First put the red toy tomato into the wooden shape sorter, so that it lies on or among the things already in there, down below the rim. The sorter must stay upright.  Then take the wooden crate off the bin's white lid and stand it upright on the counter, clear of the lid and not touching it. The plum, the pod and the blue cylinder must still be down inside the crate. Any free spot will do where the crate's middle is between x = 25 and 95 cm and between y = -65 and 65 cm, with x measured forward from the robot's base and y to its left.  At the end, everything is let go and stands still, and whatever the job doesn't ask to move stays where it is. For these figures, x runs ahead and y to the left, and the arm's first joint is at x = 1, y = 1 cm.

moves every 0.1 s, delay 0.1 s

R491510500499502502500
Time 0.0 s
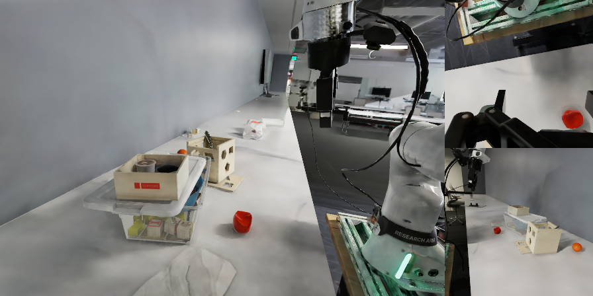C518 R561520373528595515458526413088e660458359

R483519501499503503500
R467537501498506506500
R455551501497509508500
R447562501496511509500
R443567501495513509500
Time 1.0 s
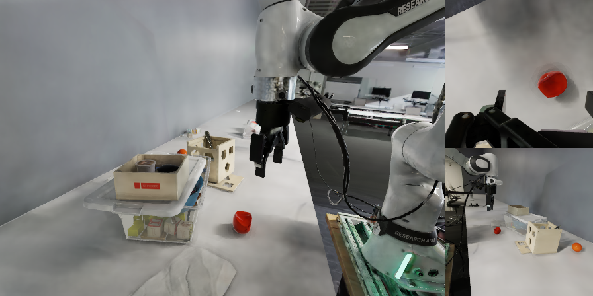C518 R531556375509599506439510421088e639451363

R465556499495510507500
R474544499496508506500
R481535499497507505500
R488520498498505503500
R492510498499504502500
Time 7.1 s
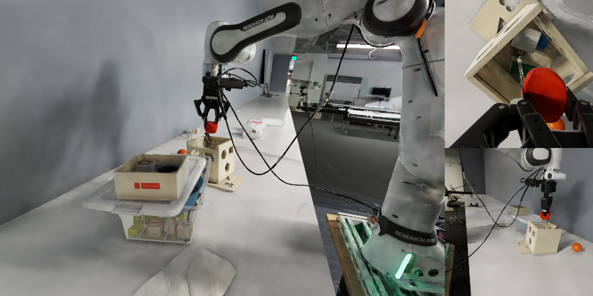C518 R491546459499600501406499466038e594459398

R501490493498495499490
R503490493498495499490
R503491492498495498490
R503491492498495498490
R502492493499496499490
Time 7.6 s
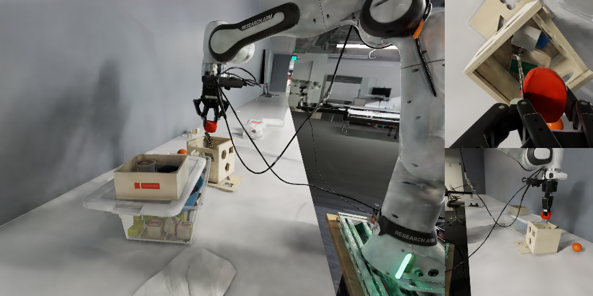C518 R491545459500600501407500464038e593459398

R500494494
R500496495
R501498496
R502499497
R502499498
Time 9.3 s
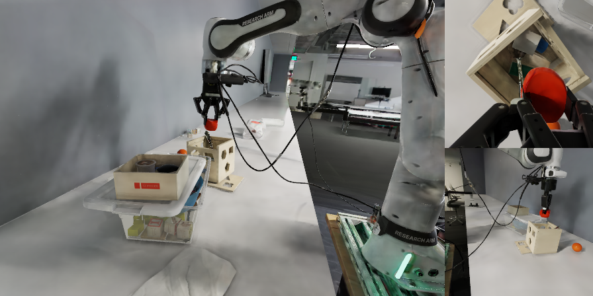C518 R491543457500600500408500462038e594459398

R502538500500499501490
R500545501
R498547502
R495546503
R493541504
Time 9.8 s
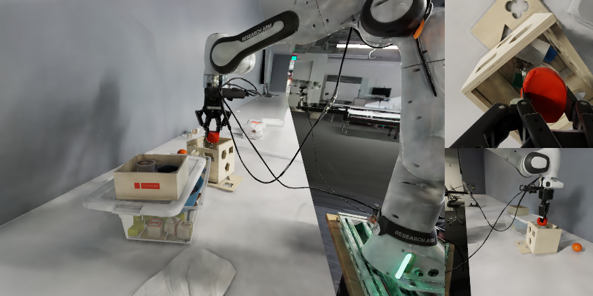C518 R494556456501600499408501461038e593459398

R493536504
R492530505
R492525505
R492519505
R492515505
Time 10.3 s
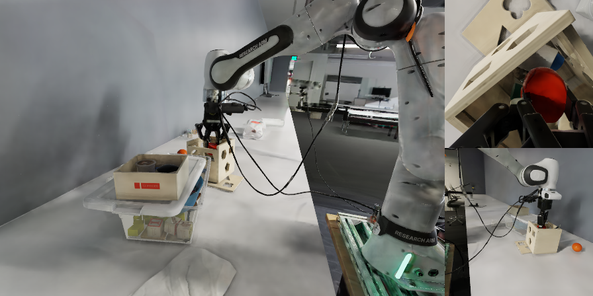C518 R494568456501600498408500461038e591461400

R492511505
R492508505
R493507505
R493506505
R493506505502499501520
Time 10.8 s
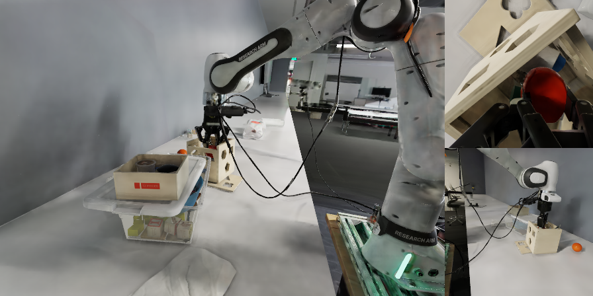C518 R494570456501600498408500461038e590461401

R494505504502499500520
R496504504501499500520
R497502504501500500512
R498500503
R498498502
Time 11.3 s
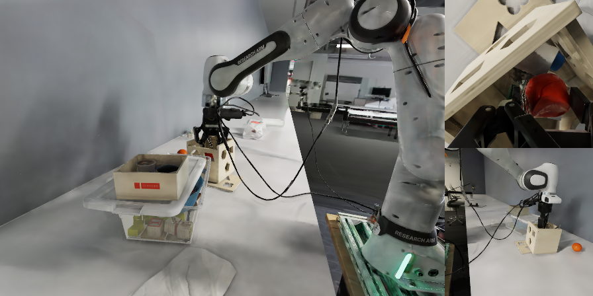C518 R492572457500600499408500461058e589462401

R498498501
R499498500
hold
hold
hold
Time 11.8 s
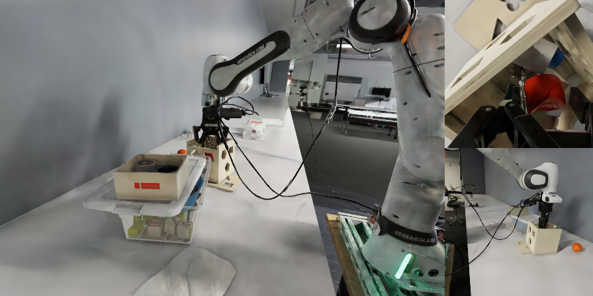C518 R492571458499600500408500461058e589462401

R501487499
R501473499
R502450499499499499500
R504432497499497498500
R502418484499489498476
R500412472498481498476
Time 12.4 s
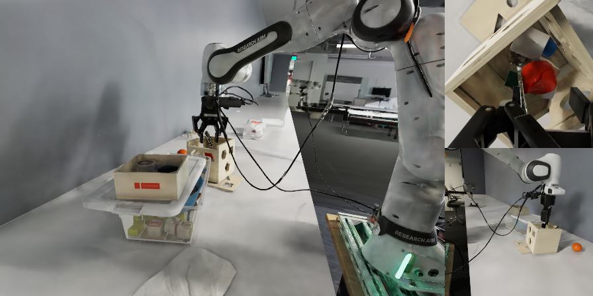C518 R490559459500600501409500460056e591461400

R493432446497476498480
R487454426496473498489
R482480412496472498500
R480495406496472498500
R481502406496472498500
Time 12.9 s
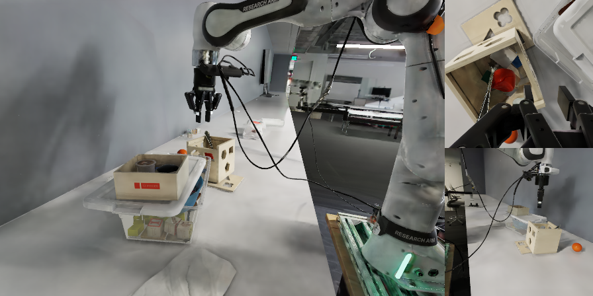C518 R484538438501600501424501435034e594457392

R484504408496473497500
R486504410496473497500
R485504412497472497500
R484504413497472497500
R481504414498472497500
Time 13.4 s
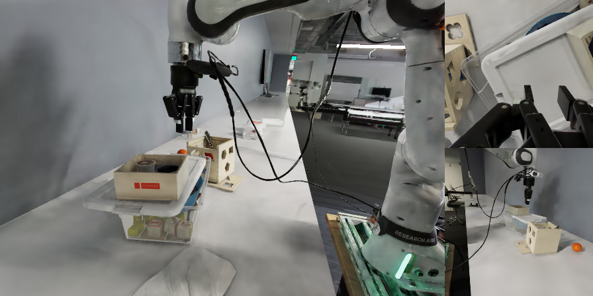C518 R474539401503600498450500413034e590458386

R479503417498472497500
R477503419498473497500
R478503428497475497500
R480502436497478497500
R483501451498482497500
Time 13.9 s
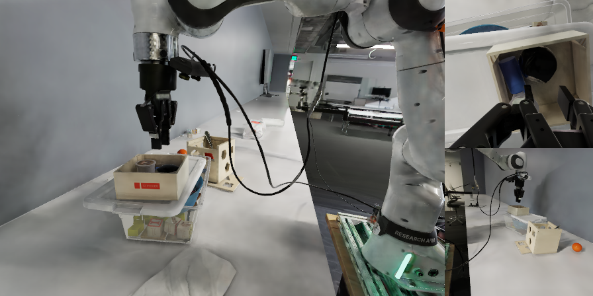C518 R467541368505600498480499402034e583461382

R486500461498485497500
R490499475498489497500
R494498484498492498500
R497497493499494498500
R500496497499496498500
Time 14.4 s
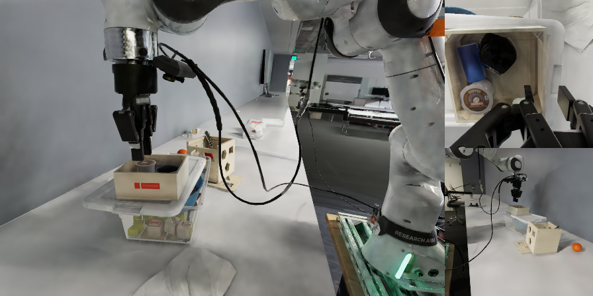C518 R462542355506600497494498400034e575466379

R502496498500496498500
R503496498500497499500
R504497498500497499500
R504497498499497499500
R504497499
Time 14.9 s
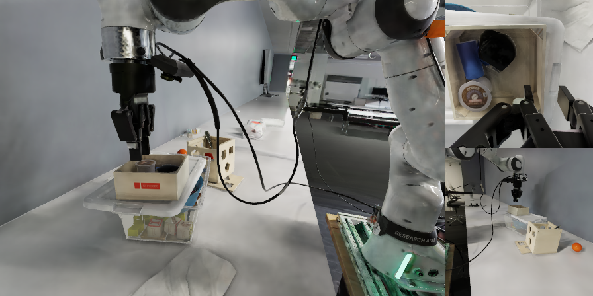C518 R461542355507600497495498400034e574467379

R503497499
R502498500
hold
hold
hold
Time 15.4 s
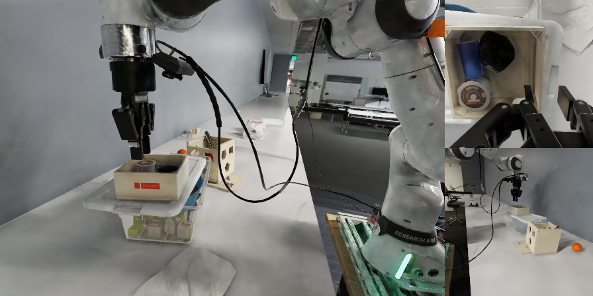C518 R462541354508600497497498400034e574467379

hold
hold
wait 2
R504513498499500502500
R508525497499499504500
R507535497499499504500
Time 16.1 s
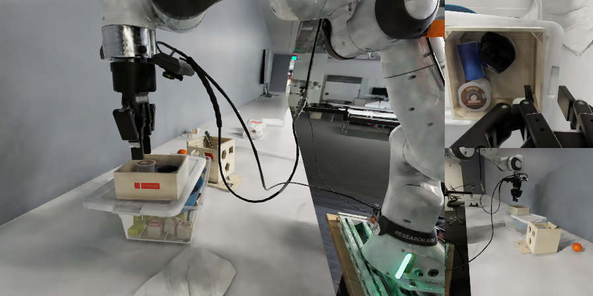C518 R462542354508600497498497400034e574467380

R507539498499500504500
R506534499500500504500
R504528500500500503500
R503518500500500503500
R501512501500501503500
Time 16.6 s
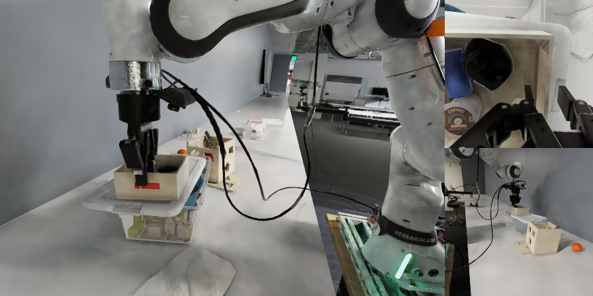C518 R464555353507600496499496400034e575466381

R499507501500501504500
R499505501500501504500
R499503501500501503500
R499501501500501503500
R499500501500501503466
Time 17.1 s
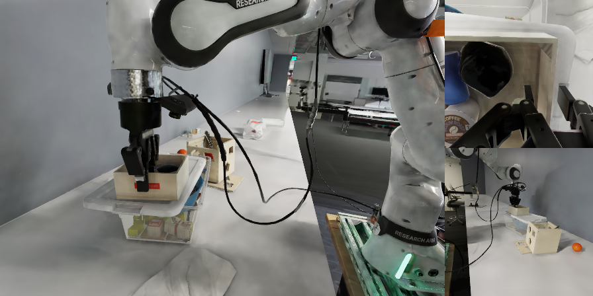C518 R464557353507600496499496400034e575466381

R499501501500501503466
R500501501501501503470
R501500501501501502479
R501500501501500501488
R501499501500500500495
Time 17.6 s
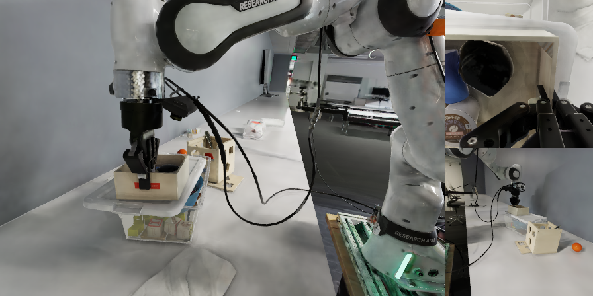C518 R464558353504600496499496400005e577465381

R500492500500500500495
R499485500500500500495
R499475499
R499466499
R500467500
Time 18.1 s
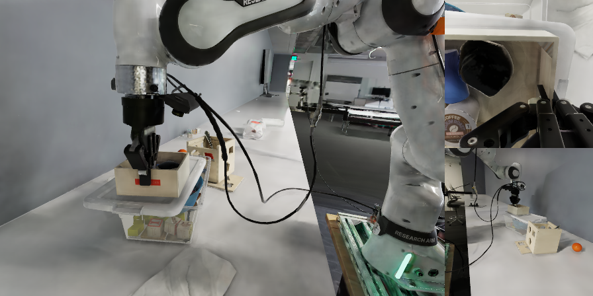C518 R464555354502600496498496400005e578464380

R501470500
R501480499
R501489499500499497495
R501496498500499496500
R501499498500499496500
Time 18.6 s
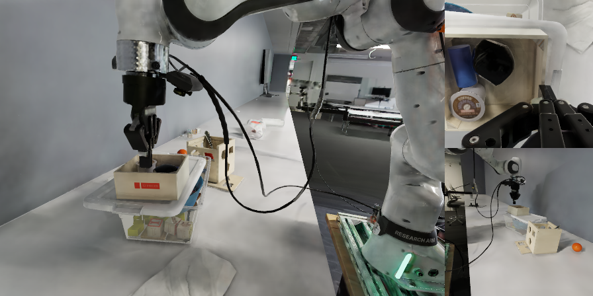C518 R464546354501600496497496400001e581463379

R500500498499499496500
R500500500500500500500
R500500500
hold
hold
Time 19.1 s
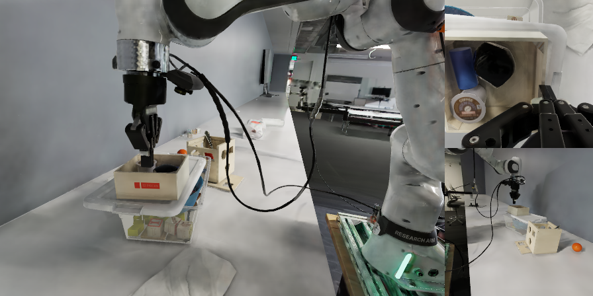C518 R465546354502600497497497400001e581462379

R500501500500500500534
R500501500500500500534
R500501500500500500531
R500501500500500500522
R500501500500500500513
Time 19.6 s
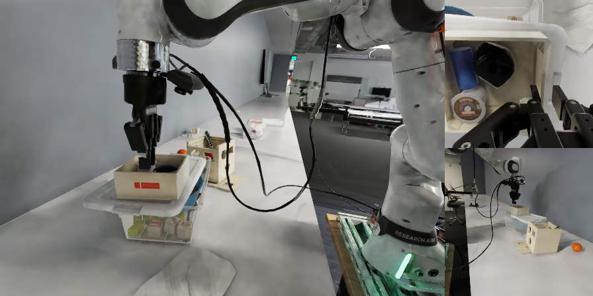C518 R465546354502600497497497400026e581463379

R500501500500500500505
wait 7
R498509499499499499500
R496518499499499497500
R496525498
R496529498
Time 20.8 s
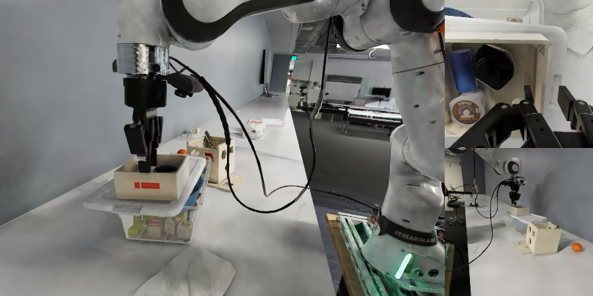C518 R465548354503600496497496400035e580463380

R495526498
R496522499
R496516500
R496511501
R496507501
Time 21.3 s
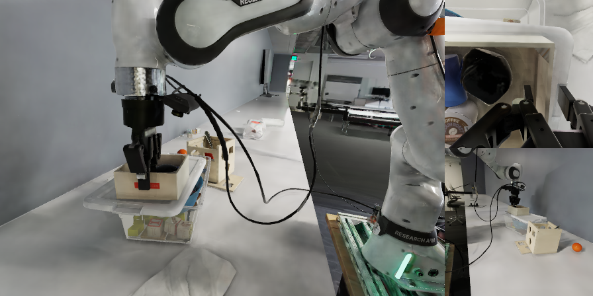C518 R465557353506600494497495400035e577465380

R496505502
R496503502
R496503502
R496503502502499502466
R496503502502499502466
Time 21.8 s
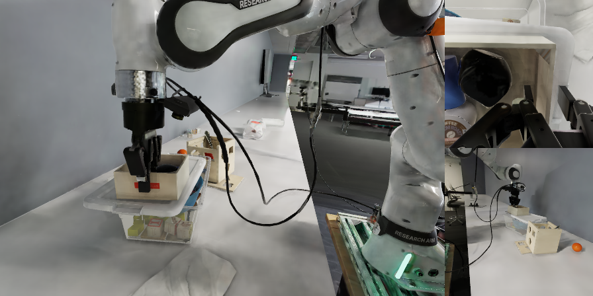C518 R465558353505600494497494400033e577465381

R497502502502499501470
R498501502501499500479
R498500501501500500488
R498500501500500500495
R498500501500500500495
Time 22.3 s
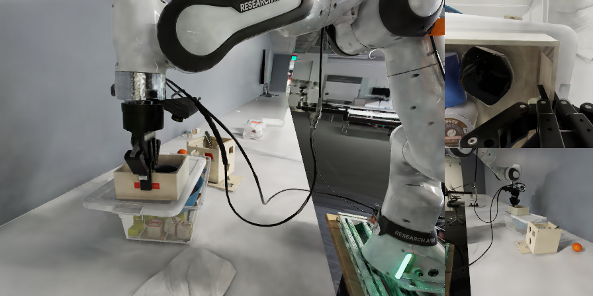C518 R465558353504600496498496400005e577465380

R498500501500500500495
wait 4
R499493499
R500486499
R501475499
R502464499
R505463499
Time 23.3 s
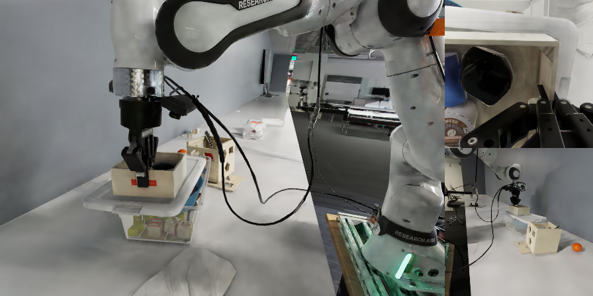C518 R463556354503600496498496400005e576465380

R508465498
R510474498
R511482497
R512488497
R512491497
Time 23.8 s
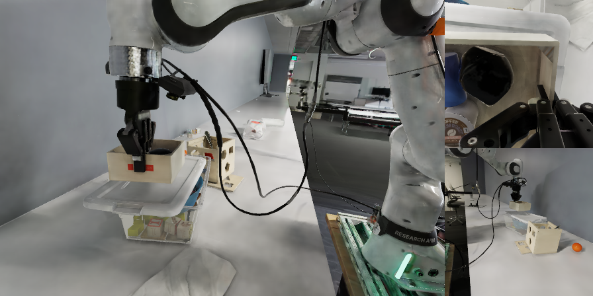C518 R461549354502600496498496400005e577465380

R512491497
R512491497
R510491497
R507492497
R504495499
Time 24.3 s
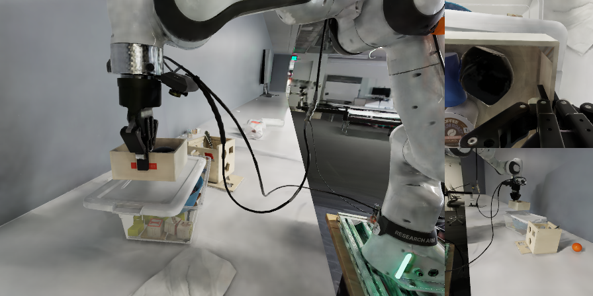C518 R463547354504600496498496400005e578464380

R502499500
R501502501
R500503501
R500503501
R500503501
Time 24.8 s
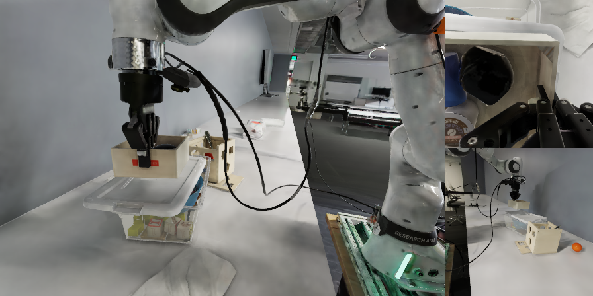C518 R464546353504600496498496400005e579464379

R500503500
R500502500
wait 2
R498500499
R498500499
R507500502
R516500504
R534499509
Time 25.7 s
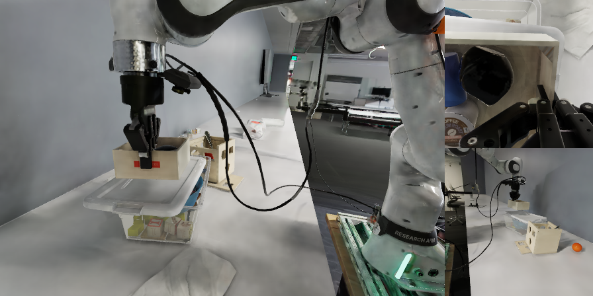C518 R465547353505600495498495400005e580463379

R548497514502500503496
R564495519503500504496
R576494522504501504496
R584495524504501504496
R587496526504501505496
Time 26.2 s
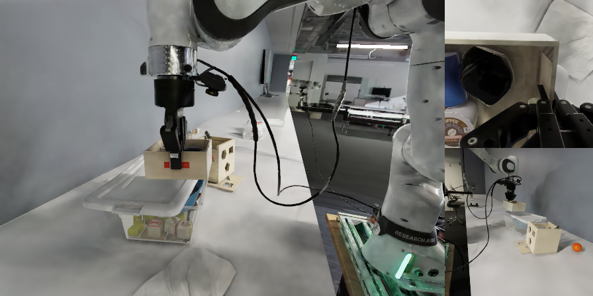C518 R482547357506600494499494400005e595455377

R587500527504501505496
R586503529505501506496
R580514527504501506496
R573525525504501506496
R556540519503501506496
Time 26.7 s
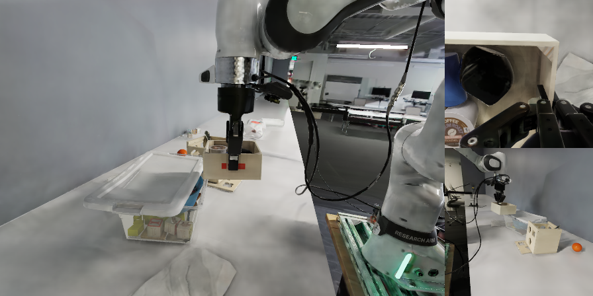C518 R512549365505600497499497400005e623449367

R541552514503500506496
R522559507502500505496
R508562503501499505496
R499558500501499504496
R494554497
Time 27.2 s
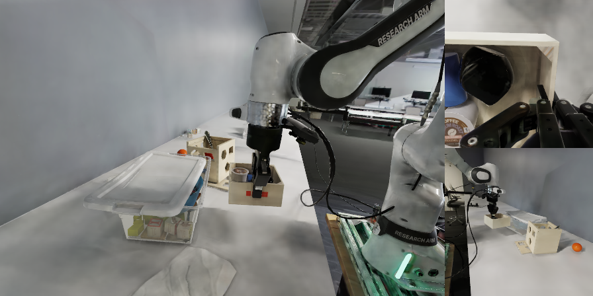C518 R526569370501600500498500400005e631450363

R492546497
R491539498
R491530500
R491523501
R491517501
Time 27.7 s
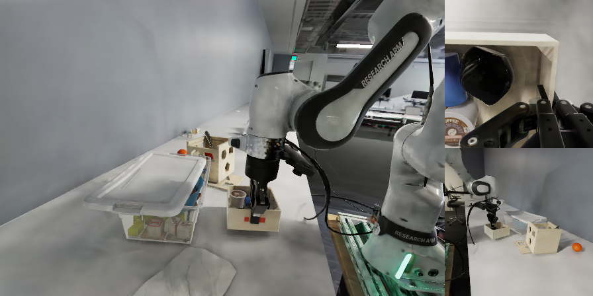C518 R526585369501600499500499400005e621449367

R492513501
R492508501
R494505501
R494504501
R495504501
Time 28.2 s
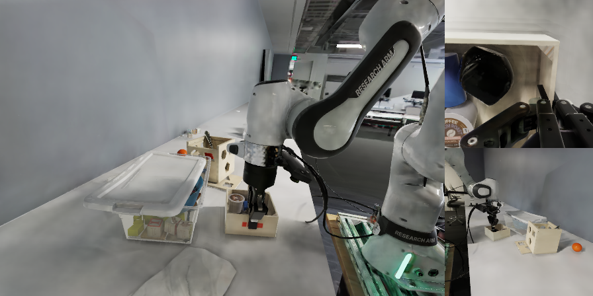C518 R525589369500600499500499400005e617449368

R495504501501502501524
R495504501501502501524
R495504500501501501521
R496502500501501500512
R498501499
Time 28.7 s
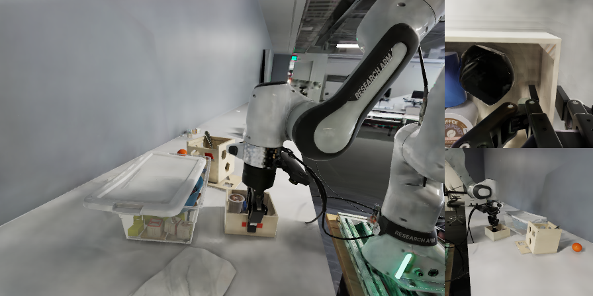C518 R525590369500600500499500400027e616450369

R498499499
R498498499
R498498500
hold
hold
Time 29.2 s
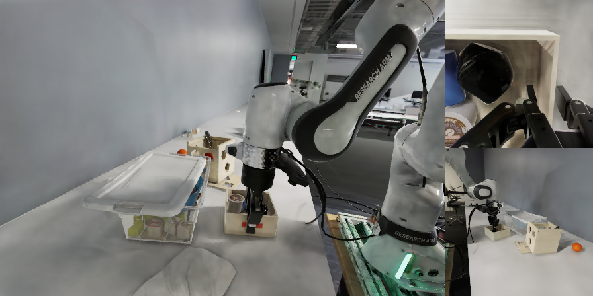C518 R524590369499600500498500400029e615450369

hold
R501488500
R502475500
R503456500500500500540
R505440500500500500540
R506434500499499500540
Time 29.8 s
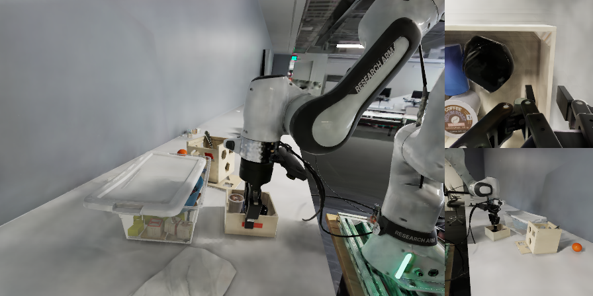C518 R522585369500600501497501400036e618449368

R508433498498498500540
R509443496498498500539
R509454494497498500530
R509468493497497500522
R509478492496497499513
